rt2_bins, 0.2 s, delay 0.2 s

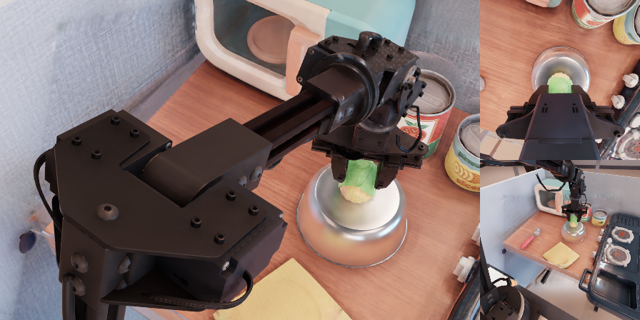R 373 -20 91, 12 4 -99, 35 -94 1, 31. Camera 1 -125 613, 49 32 -81, 55 -84 0

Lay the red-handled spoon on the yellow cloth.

0 127 128 128 128 129 128 20
